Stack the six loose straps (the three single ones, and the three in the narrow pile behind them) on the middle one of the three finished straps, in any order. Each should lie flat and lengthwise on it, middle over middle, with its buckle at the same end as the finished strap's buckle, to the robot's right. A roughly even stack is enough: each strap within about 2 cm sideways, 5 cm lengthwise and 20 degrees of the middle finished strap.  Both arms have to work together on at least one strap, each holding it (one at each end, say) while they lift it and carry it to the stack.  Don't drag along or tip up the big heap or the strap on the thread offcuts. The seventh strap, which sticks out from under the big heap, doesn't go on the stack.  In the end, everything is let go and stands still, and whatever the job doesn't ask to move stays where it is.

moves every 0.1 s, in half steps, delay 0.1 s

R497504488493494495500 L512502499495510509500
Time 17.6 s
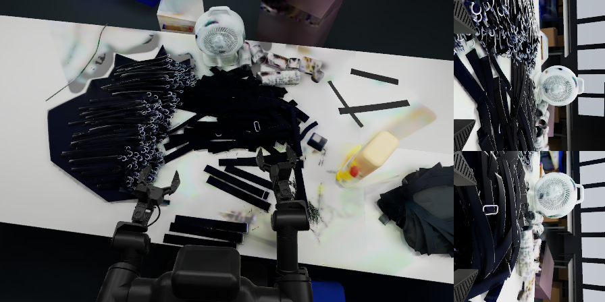C567 R552779379490527596599501510108e557775231 L437783357521526594598502478108e411774212

R495506476487490489500 L522504495492518517500
R494502468484486488493 L528498497492524521493e426486535
R490504467482484488493e575482503 L534502496490526521493e423484545
R494504466482484486491e579478507 L532502496491526523491
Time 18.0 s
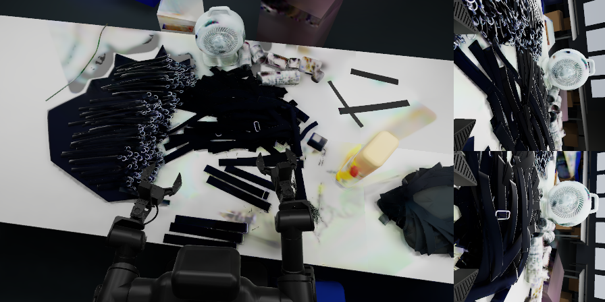C567 R550781372484539591598497519104e564774232 L442785356530537588592513463104e401772217

R496502466484484482493 L534500496490526521494
R492502467484484486492 L532500496491526523493
R490502467482484486495 L532500496491526523495
R494500468482484486493 L532500496490526521493
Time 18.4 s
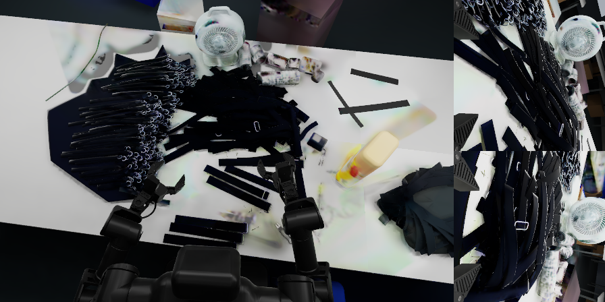C567 R549784365479554582594489531095e576769234 L448786354539550577580523445096e390768229

R493498471484484486495 L532500498490526521495
R494502468484484486492 L532500498489526523493
R490502469482484486494 L532502496489526523495
R492502469482484484492 L532502498491526523492
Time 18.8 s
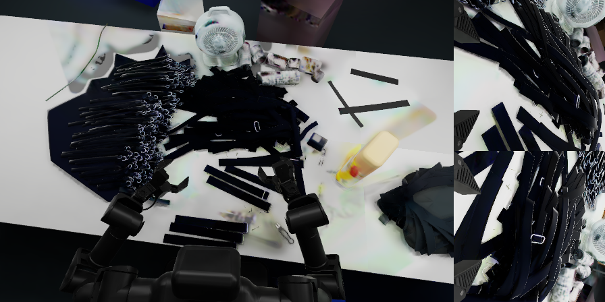C567 R548785358476566571589486543087e584765240 L455787353544562565564529429088e382762245

R493500471484484486495 L530504497491526523494
R494502468484484486493 L528502499491526523493
R494502468482484486495 L528504499490524521495
R492502469482484486492 L528504499491524523493
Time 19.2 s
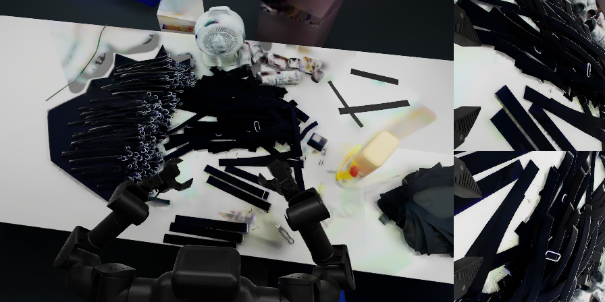C567 R545787350475577558581485556080e592756248 L461788352544574551544532416080e379753261

R501502472484486484494 L528504497489526523495
R507502471482486482492e562408549 L528502499491526523493
R507502473482486484495 L524504501491524523495
R505502475484486484493 L528506497489526523493
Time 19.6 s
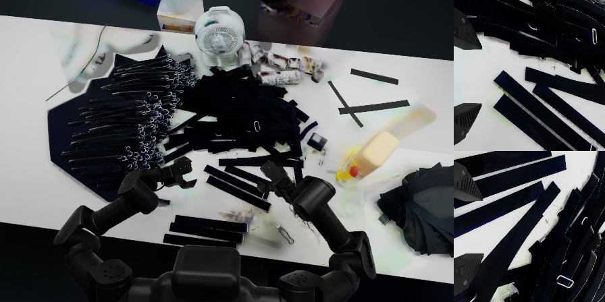C567 R544788343477587544573485567072e601742257 L467789350539585537522530407073e381744276

R503504471484486484495 L528504499491526523495
R503504471482486484492 L528502499491526523493
R503504471482486484494 L528504499491526523495
R503504473482486484492 L528504499491526523492
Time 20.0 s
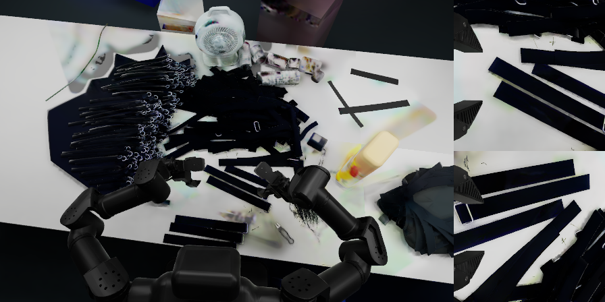C567 R543789335482594530564488576065e604729266 L473790349530593523499524403066e388735289

R501504472482484484495 L526506499489524523494
R501504472484484484493 L526504501491524523493
R501504470484486486495 L526504501491524523495
R500502484491492491500 L514502500496514515500
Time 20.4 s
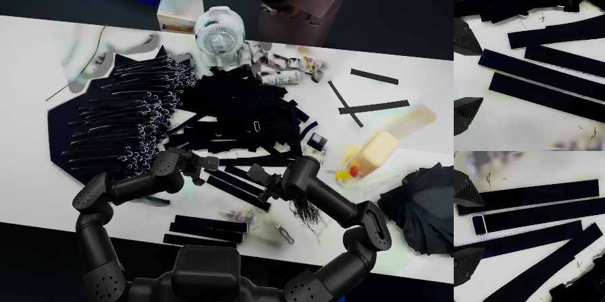C567 R542791328489598515554493584058e603717274 L479791348517598510478514403058e398727298

R503502488491492491494 L510502503495512513495
R500504482489490491495e487460526 L514504498494516515500
R498502484491490491500 L518502500495516513500
R501500492495496495500 L508502501497508508500
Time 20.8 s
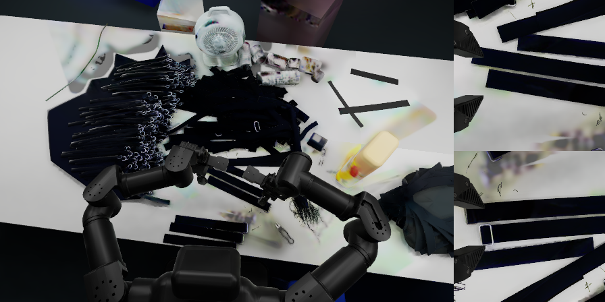C567 R542791325494599508548496588053e601711278 L482792347510599505467508406053e405723303

R499502490493496495495 L506502501497506508495
R501502488493494495495e490468515 L510502499495508509500
R501502488493494493500e490466515 L512502501495510509500
R503502488493494493500 L510502501497510508500
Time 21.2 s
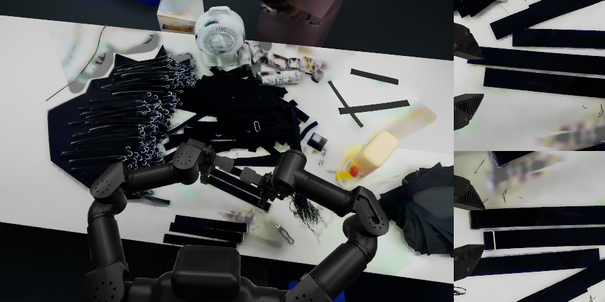C567 R541792322497600503545499589049e599707281 L484792347504600502462503408049e410721305

R499502490493494495500 L508500501497510508500
R502502496496496496500 L504500500497506506500
R502500500e496486504
Re500486502
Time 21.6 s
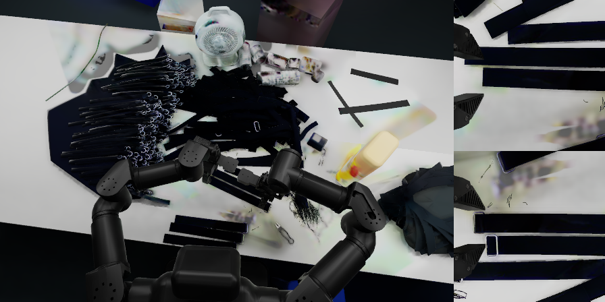C567 R541792321499600500542501591049e597705283 L485792347500600500458500409049e414720306

hold
hold
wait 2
R497526494500502500500 L500524498
R495550489 L500550496500502500500
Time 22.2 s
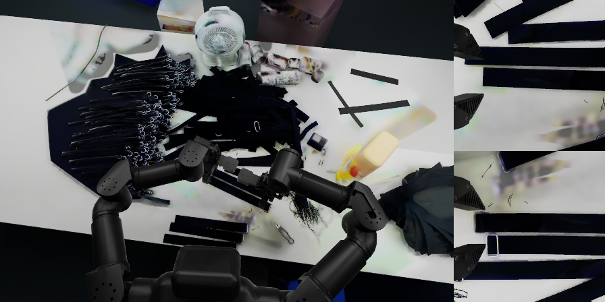C567 R541793321500600501543499590049e597705283 L485793347500600500458500409049e414721306

R498562482498504500500 L499562490500504500500
R498554486e496502502 L499554492
R499544488e496490504 L497544494
R505526495 L498528496
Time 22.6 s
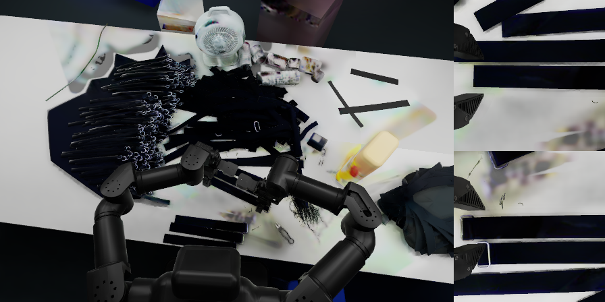C567 R540804318499600500544501590049e597707283 L484804346500600500456500410049e414725305

R504520500 L500524498
R500520502 L502522500
R500522496e493490507 L500522498
R500520496e493486509 L500518498
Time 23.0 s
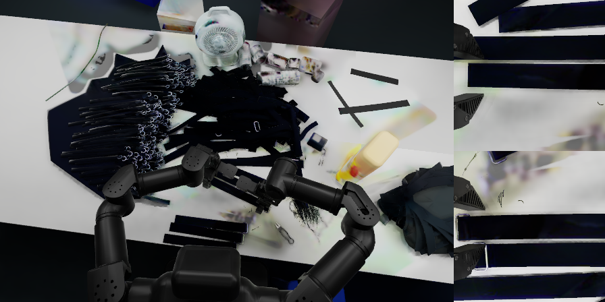C567 R540808318499600500544500590049e597707283 L484808346500600500456500410049e415727304

R504514500 L500518498
R502514502 L502518498
R500514500 L502518498
R500514498 L500514500
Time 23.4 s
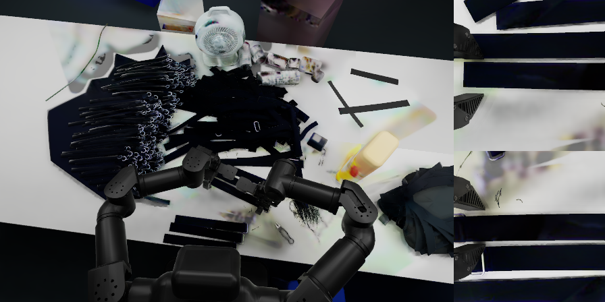C567 R540811318499600500544500590049e596706284 L484811346500600500456500410049e415729304

R500508498500500498460 L500508500500502500460
R502502498500500498460e496490504 L500504500500500500460
R502502502500500500461e498490502 L497506494498500500462
R500500500500500500466 L500500500500500500466
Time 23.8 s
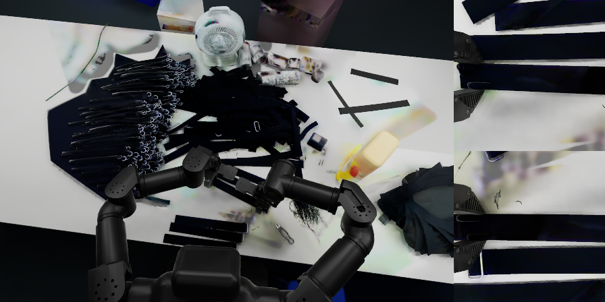C567 R540811318499600500544501590035e596706284 L485811347500600501456501410035e416729304

R500500500500500500466 L500500500500500500466
R500500500500500500466 L500500500500500500466
hold
hold
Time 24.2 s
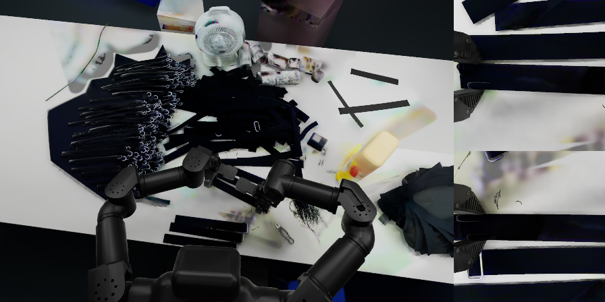C567 R540811318499600499544501590035e596705285 L485811347500600501456501410035e415729304

hold
hold
R502476502 L500476496
R504452502502500498490 L499454492498500500490
R494440497502496500490 L488440485500496500490
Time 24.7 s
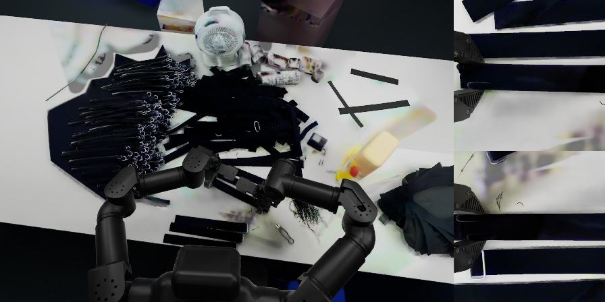C567 R540807317500600499545501590035e596703285 L485807345500600500455500411035e414727304

R485438490502492500490 L477438476502492500490
R477460478502492500490 L469458461502492498490
R473482475502490500490e489474509 L465480456502492498490
R468496467500490500490e483476512 L460496450500492500490
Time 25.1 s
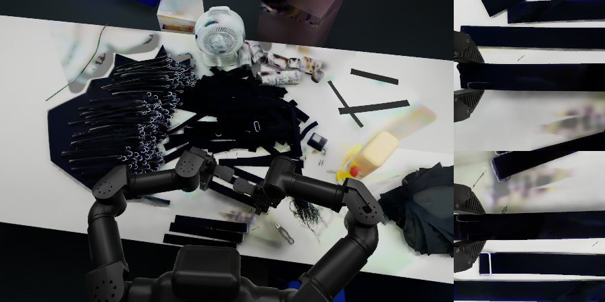C567 R535799313499600500540501592035e595699285 L478799338500600500461500408035e406725303

R472500469502490498490 L462500446500492500490
R470504467500488500490 L462502446500490500490
R470504465500488500490 L462504446500490500490
R470504465500490500490 L462504446500492500490
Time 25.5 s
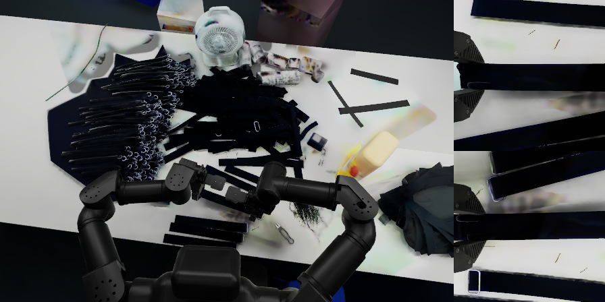C567 R529799307500600501533499594035e592697288 L470799327500600500468500405035e397726299

R470506463498490500490 L464504446500492500490
R468506463498490498490e474492519 L464504448500492498490
R468504463500490498490e470492520 L462504446500492498490
R470502467502488500490 L462502446500490500490
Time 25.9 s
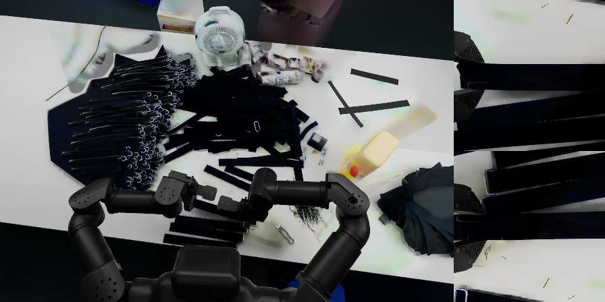C567 R522800300500600500527500596035e587696291 L462800316500600500474500403035e389727294

R470504467500488500490 L464502446500490500490
R468504465498490500490 L464504446500492500490
R468504463498490500490 L464504446500492500490
R481504478500494500490 L478502468
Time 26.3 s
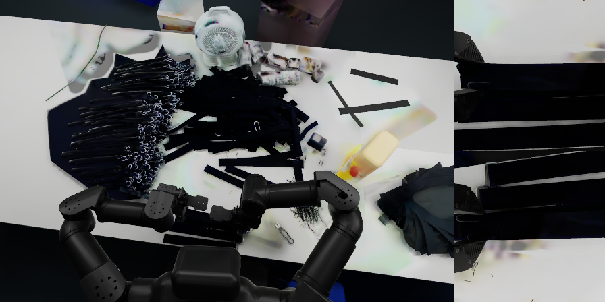C567 R516800294500600500520500598035e582696294 L455800305500600500481500402035e383728289

R484504480500494500490 L483502472500496500490
R481504478500494500490 L478502470502494500490
R479504476498494500490 L476502463498494500490
R488502485 L485504474498494500490
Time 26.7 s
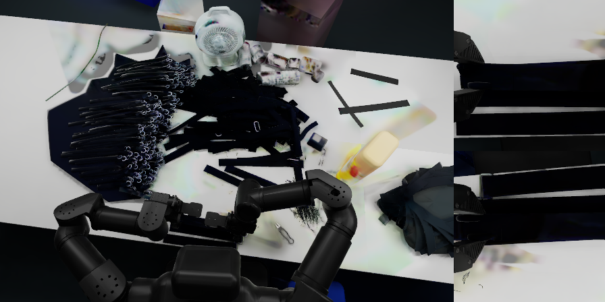C567 R512801290499600500516500599035e578697296 L451800300500600501483501401035e379731284

R491502489500496498490 L489506477e495534474
R490502487 L487506477498496500490
R491502489500496500490 L488504481
R493502491 L490500485500496500490
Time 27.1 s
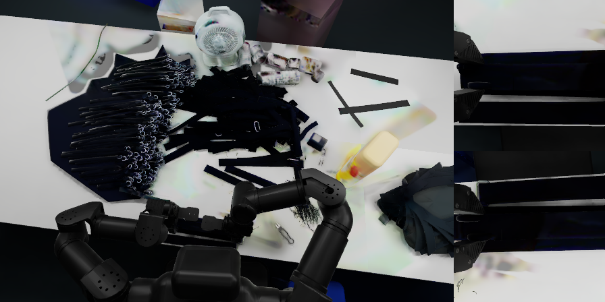C567 R510801288500600500514500599035e575697298 L449801296500600500485500401035e377736279

R491502491 L490500487
R491502491500496500490 L490502485
R493502491 L491500489500496500490
R495502493 L493500491
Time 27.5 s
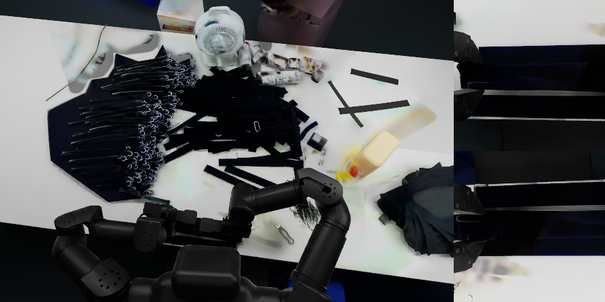C567 R509801286500600500512500599035e574697298 L447801294500600500487500401035e376737276

R497502494 L495498495
R500500496
hold
hold
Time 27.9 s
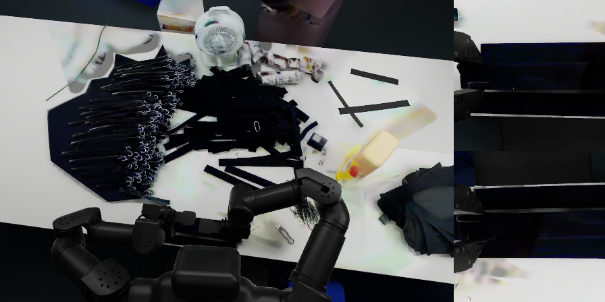C567 R508801286500600500512500599035e573698298 L446801293501600500487500401035e375738275

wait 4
R502512498 L500512502500500500490
R502522498 L500522504500502500490
R502524498500502500490 L502522504
R502520498 L500518504e500498502
R502518500 L502516504e500494504
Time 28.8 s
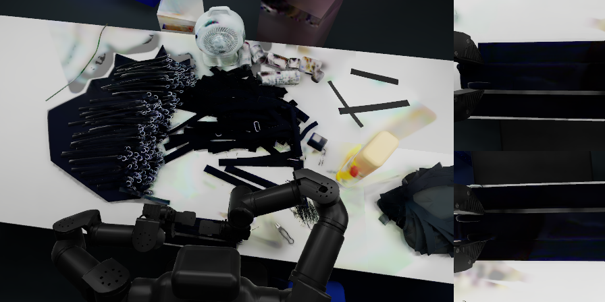C567 R508805285500600501512499599035e573700299 L447806293501600499487499401035e375739273

R502516500 L500512504
R502516500 L500514502
R502516500 L500516502
R502512500 L500510504
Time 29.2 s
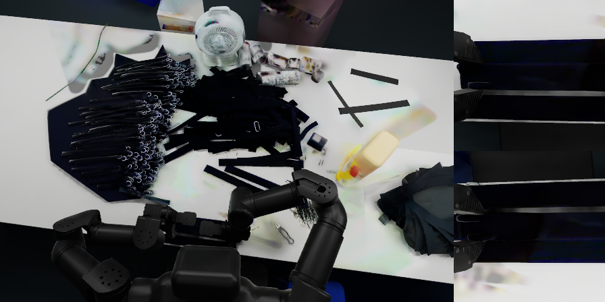C567 R508808286500600501513499599035e573702299 L447808294501600500487500401035e375739273

R502506498498502498514 L502504502500502500514
R502504500498502498508 L502502502500502500508
R502502502500502500506 L500502502502500500506
L502500504
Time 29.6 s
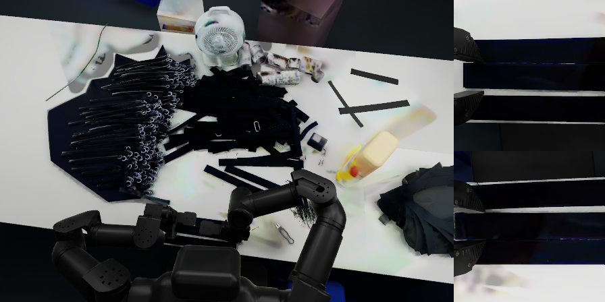C567 R509809285500600500513500599041e573703299 L446809294501600500486500401042e375740273

hold
hold
hold
hold
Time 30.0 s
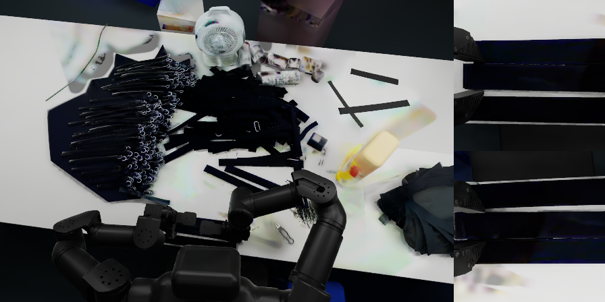C567 R509809285500600500514500599041e573703299 L447809294501600500486500401042e375740273

hold
hold
hold
hold
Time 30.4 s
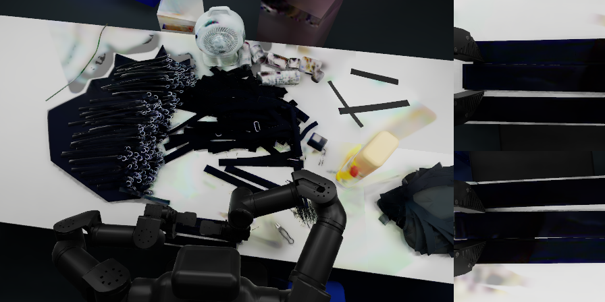C567 R509809285500600500514500599041e573702299 L447809294501600500486500401042e375740273

hold
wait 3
R502474504 L496476500
R505448509 L492452501
R510448537502498502500 L474442505
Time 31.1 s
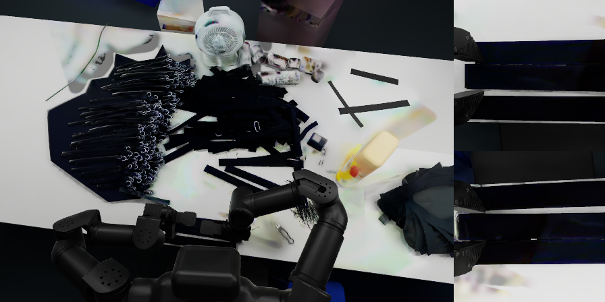C567 R510804285500600499514501599041e575700298 L446804294501600500486500401042e373737272

R521462556502496502500 L459444507
R528478565502496500500 L449458508
R526488567502496500500 L445470508e452452449
R528492565502496500500 L441476509e453448445
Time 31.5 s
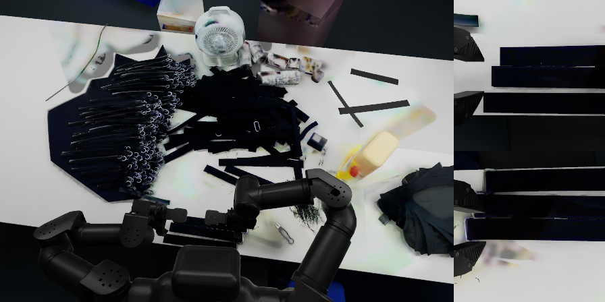C567 R515800297500600500510500600041e580696295 L436796295501600499486499401042e366729266

R527492561500496500500 L441472515
R527492561500496500500 L441476511
R529492563502496502500 L439478511
R531492563502496500505e518468486 L437478511
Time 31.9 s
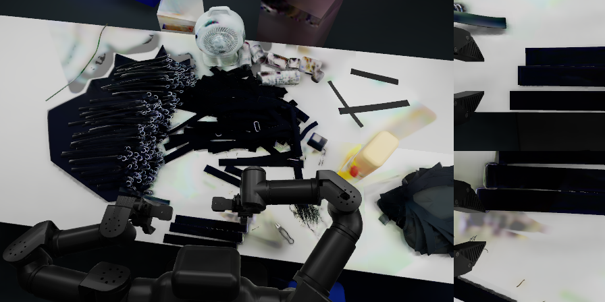C567 R521799310500600500506500600041e584695293 L425791296501600500486500401042e358717255

R533492559500494500505e511462489 L437478513
R536492566502494498505 L439478513
R536492564 L443478513
R533494563502496500500 L465486508
